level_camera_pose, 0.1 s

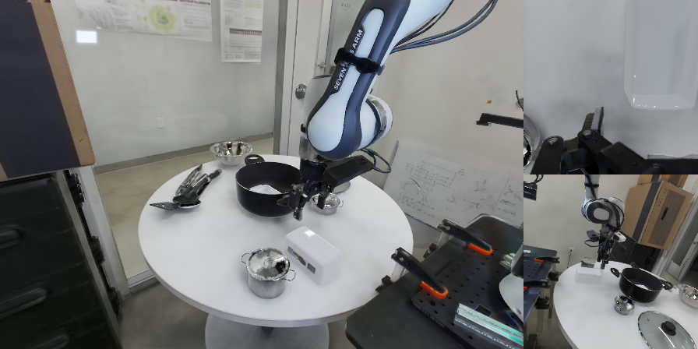R 135 392 556, 0 100 0, -78 0 -62, 82. Camera 509, 1 45 89, 100 -2 0
R534598389500600500422500438082

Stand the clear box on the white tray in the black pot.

R534599382499600500420500440082
